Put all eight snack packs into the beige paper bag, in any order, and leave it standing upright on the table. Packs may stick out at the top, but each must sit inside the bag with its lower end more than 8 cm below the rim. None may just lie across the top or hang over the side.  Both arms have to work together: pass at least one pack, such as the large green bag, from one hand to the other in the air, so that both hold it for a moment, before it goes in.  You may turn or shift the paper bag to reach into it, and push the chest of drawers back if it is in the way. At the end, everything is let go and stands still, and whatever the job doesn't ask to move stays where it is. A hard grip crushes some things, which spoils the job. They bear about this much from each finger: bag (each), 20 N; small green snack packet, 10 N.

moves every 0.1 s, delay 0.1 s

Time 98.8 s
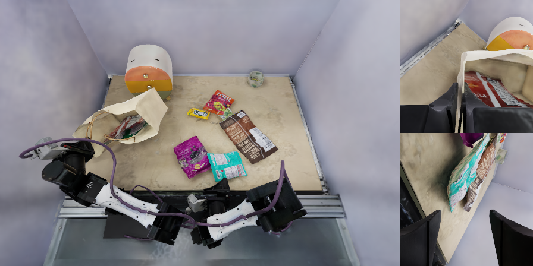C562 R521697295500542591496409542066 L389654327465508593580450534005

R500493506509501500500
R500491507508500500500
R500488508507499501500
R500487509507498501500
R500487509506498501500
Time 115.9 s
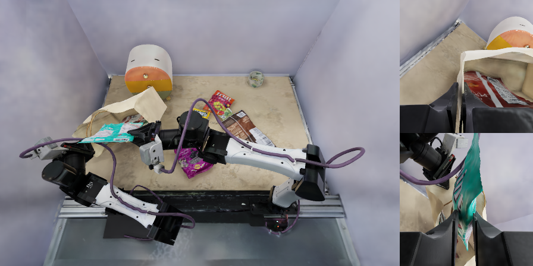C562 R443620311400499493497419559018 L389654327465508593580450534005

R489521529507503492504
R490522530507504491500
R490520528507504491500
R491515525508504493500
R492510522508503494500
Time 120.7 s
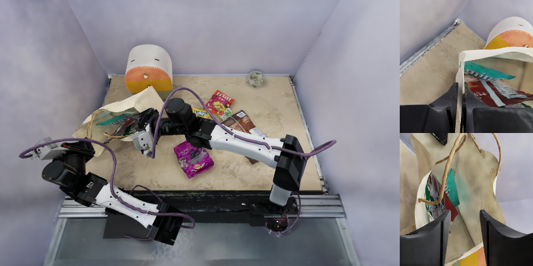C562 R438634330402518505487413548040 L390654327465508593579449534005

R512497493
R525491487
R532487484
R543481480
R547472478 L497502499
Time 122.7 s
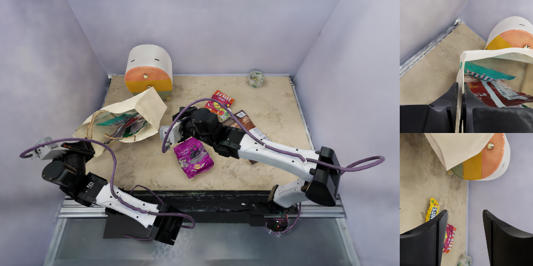C562 R480649351434537565498412548065 L389654327465508593580450534005

R511531513500511497500
R511533514499511497500
R510531513499510498500
R511531514500511498500
R511531514500511498500
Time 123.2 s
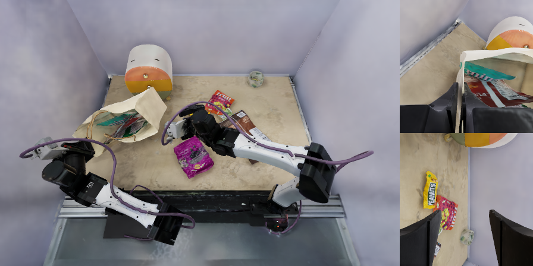C562 R488659360452541577499412547066 L389654327465508593580450534005

R509530512500511498500
R511532513500512498500
R513532513501512498500
R512530511501511498500
R513531513501512498500
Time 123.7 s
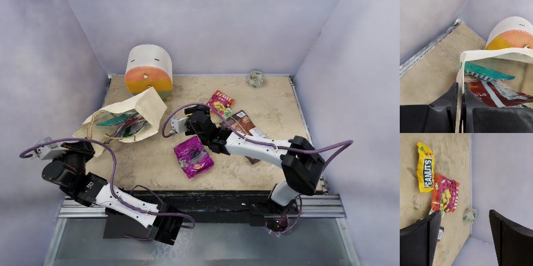C562 R498670369474542587501410544066 L389654327465508593580450534005

R513531514501513498500
R510527511501511499500
R512527513501513499500
R512525514502514499500
R508519513503511500500
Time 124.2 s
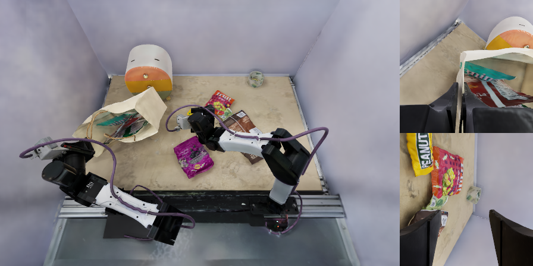C562 R509681376498543590502410543066 L389654327465508593580450534005

R507519515504512500500
R506516517505512501500
R503513517506512503500
R501516515505509503500
R498515511504506504500
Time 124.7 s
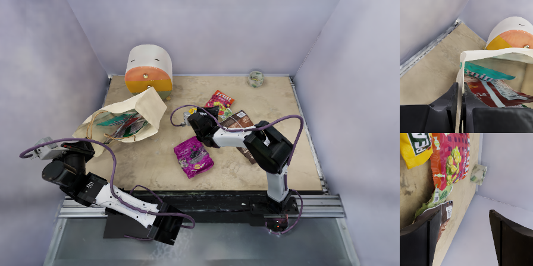C562 R519692383521539590502408539066 L389654327465508593580450534005

R493512508504503504500
R489509507504501505500
R487506506503499506500
R486505505503498506500
R486504505502498506500
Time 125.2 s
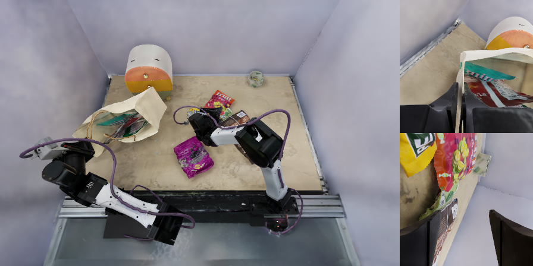C562 R523697385529536589503407537066 L389654327465508593580450534005

R486505505502498505500
R486506505502498505500
R486507504502498505500
R485506503501497505500
R484504501500496505500
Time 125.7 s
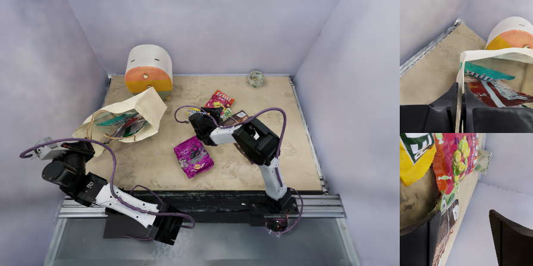C562 R524699387532534588503406535066 L389654327465507593580450534005

R483503500500495505500
R483502500500494506500
R483503500500494506500
R483503500500494505500
R483503500499494505500
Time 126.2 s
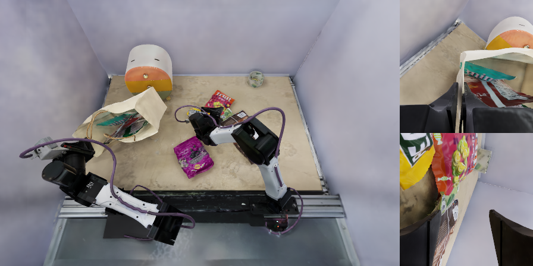C562 R524698387532533589504406534066 L389654327465507593580450534005

R486503500499495504500
R488503500499496503500
R490502499499497502500
R493502499
R497502499
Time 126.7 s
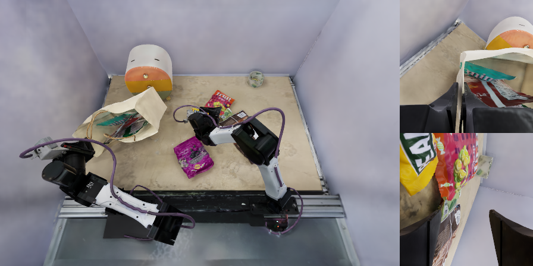C562 R520699388527535590507407535066 L389654327465507593580450534005

hold
R503499500
R503498500
R503498500
R503498500
R504499500
R504499499
R504499500
R503499499
R503499499
R502499499
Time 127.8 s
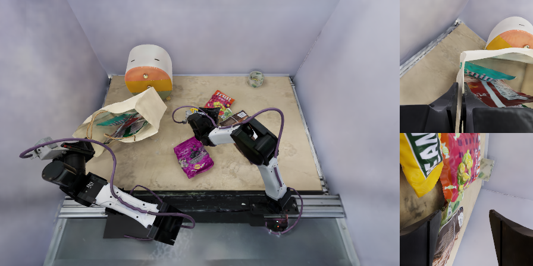C562 R520700387527536589507407535066 L389654327465507593580450534005

R502499500
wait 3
R500502501
R501505503
R501507505
R501509506
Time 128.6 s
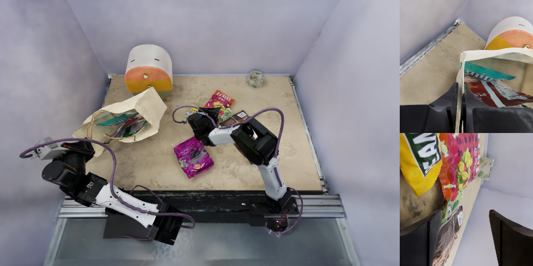C562 R520700387527536589506407535066 L389654327465507593580450534005

R501510507
R501509509
R500508510501500502500
R499507510
R497507510
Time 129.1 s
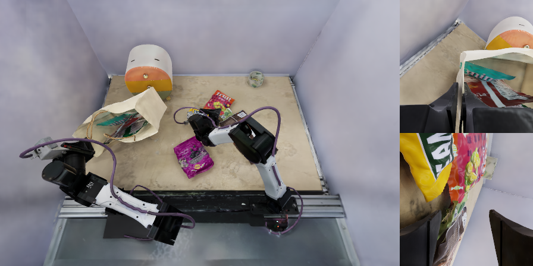C562 R522704388529536588505407536066 L389654327465507593580450534005

R497507509
R496507508
R496506507
R496505506
R496507506
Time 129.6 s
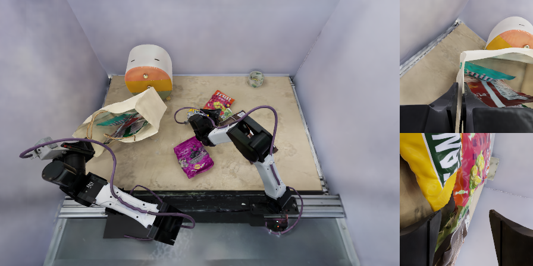C562 R522705389530536589506407536066 L389654327465507593580450534005

R497508505
R497510505
R497511504
R497513504
R500500500500500500500
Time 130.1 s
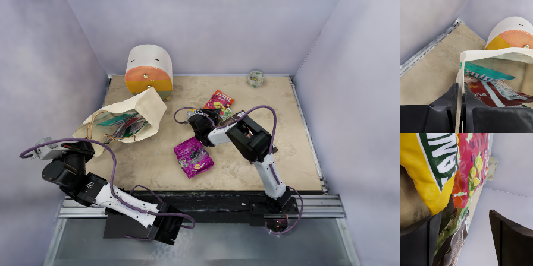C562 R522705390530534589507406533066 L389654327465507593580450534005

hold
hold
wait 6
R503500514
R506499528498498500500
R509498542
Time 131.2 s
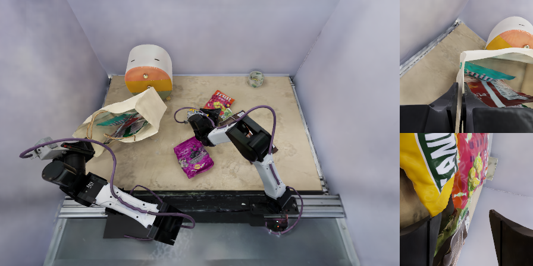C562 R523705392530534589507406534066 L389654327465507593580450534005

R511501550
R505505536499497500500
R502506534499496499500
R501505536499495499500
R497502531500495500500
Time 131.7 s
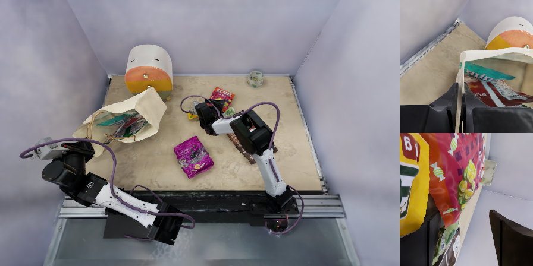C562 R528705406532536588507407535066 L389654327465507593580450534005

R497501522501496501500
R498502511501497500500
R494502507501497500494
R493502506501497501494
R493502506501497501489
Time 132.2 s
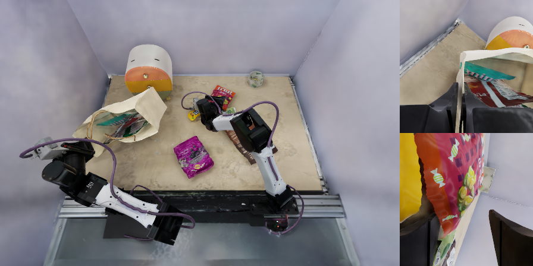C562 R529705410531536588507407536061 L389654327465507593580450534005

R494500505501497501490
R495499504502498501492
R496497503502499502500
R497496503502500502500
R499496502
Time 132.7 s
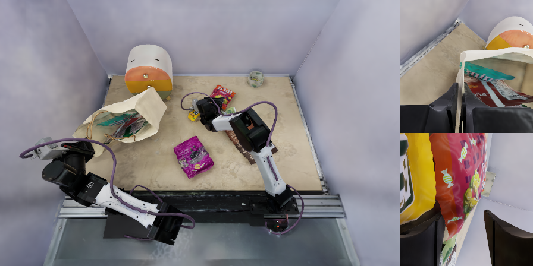C562 R528706411529536589506407536052 L389654327465507593580450534005

R500497501
R501500500501500501494
R501500499500500500494
R501501499500500500489
R501501498500500500491
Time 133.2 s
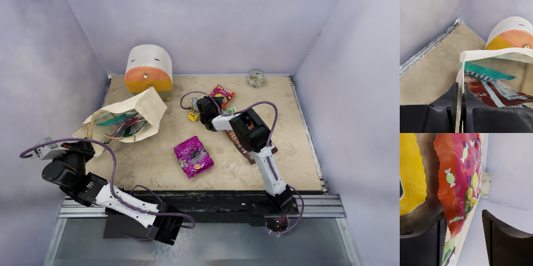C562 R527705412528535589507406535044 L389654327465507593580450534005

R501501498500500500493
R501501498
R502502498
R502502498
R502502498
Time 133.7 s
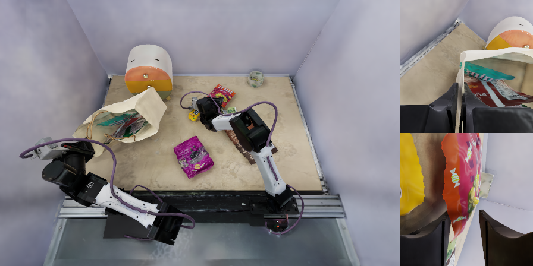C562 R527705412528535590507406534038 L389654327465507593580450534005

R502503498499500499494
R502503498499500499494
R502502498499500499493
hold
hold
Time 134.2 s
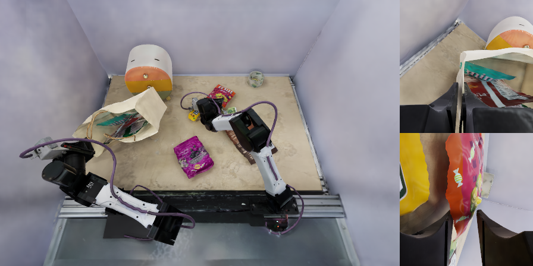C562 R527706412528535589507406535030 L389654327465507593580450534005

hold
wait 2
R500498500500501500495
R500498500500500500495
hold
hold
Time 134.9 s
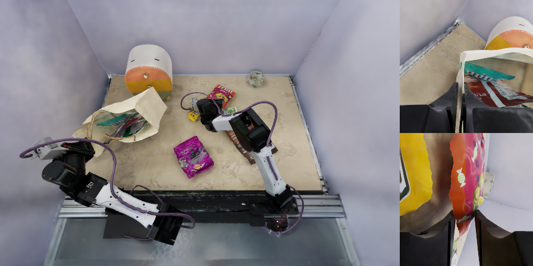C562 R527706411528535589507406535026 L389654327465507593580450534005

hold
hold
R500499500500501500494
R500499500500500500494
R500499500500500500495
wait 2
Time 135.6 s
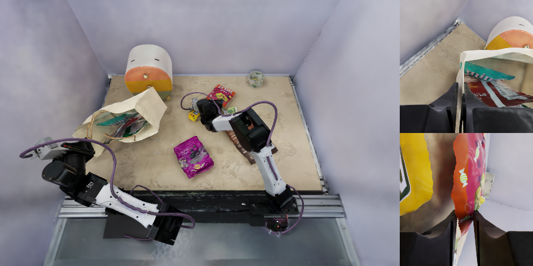C562 R527706411528535589507407535021 L389654327465507593580450534005

hold
R499482498502500499494
R499465496505500498494
R498448494507501498490
R499434493510501498490
R497425492512502499491
R496426490512501498491
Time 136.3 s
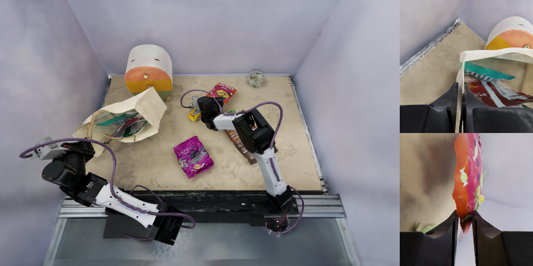C562 R528693411528531591504405531018 L389654327465507593580450534005

R497447492509502499494
R499469494506502499494
R501486496504502499504
R500492497503501499500
R500493497
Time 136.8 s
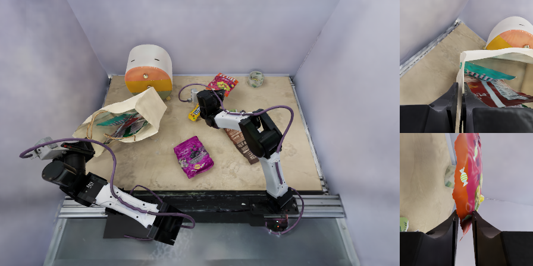C562 R527682409529525592502403526017 L389654327465507593580450534005

R499492498503501501500
R499491498503501501500
R498491499503501502500
R498492499503500502500
R499493500
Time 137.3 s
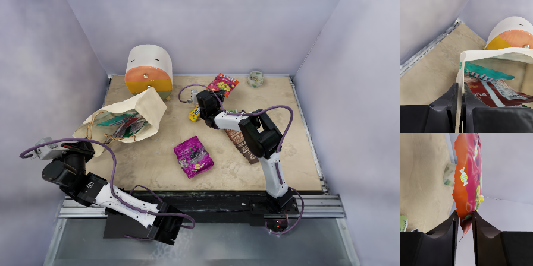C562 R527682409530524592502403524017 L389654327465507593580450534005

R500494500
R500496500
hold
hold
R500503500
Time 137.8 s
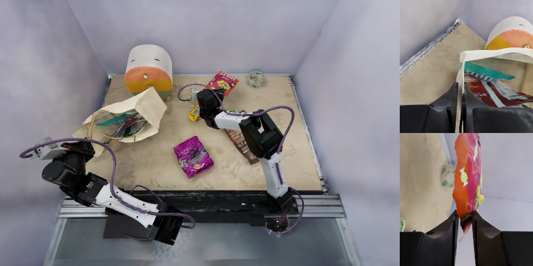C562 R527679409529522593504403522017 L389654327465507593580450534005

R500503500
R500503500
R500503500
R500502500
R500502500
R500502500
R500502500
hold
R500502500
R500502501
R487488486496497501500
R474474471493495504500
R460460459490492507500
R451449453491490510500
R449447456490490512500
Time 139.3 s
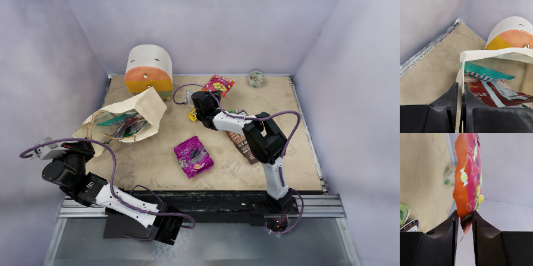C562 R517672398522530593503405530017 L389654327465507593580450534005

R451453459489490512500
R453461459487490512500
R455467456486490511500
R461473458487491509500
R467475462488492508500
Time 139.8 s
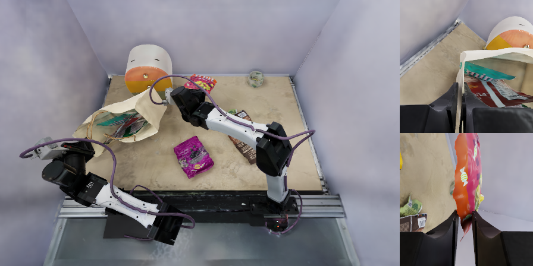C562 R496653383503541591511409540017 L389654327465508593580450534005

R473479466489493507500
R482485475491496506500
R482487475493496506500
R479489472493495505500
R474486468493493506500
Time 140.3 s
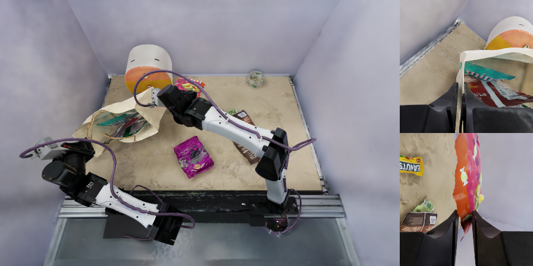C562 R487645372493548588514413548017 L389654327465508593580450534005

R477486474494494506500
R477487474495494506500
R479491473496494505500
R477489469497493505500
R478490473497494505500
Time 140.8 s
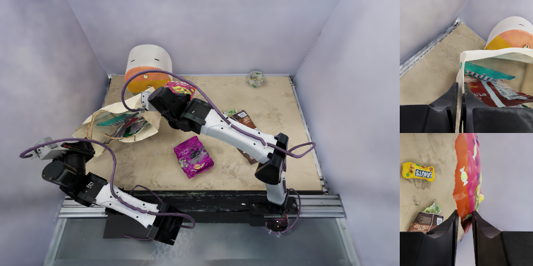C562 R479638361481549585515416552017 L389654327465508593580450534005

R476478464500491508500
R475467458503490511500
R475461446507487513500
R477450438511485516500
R486451444512488516500
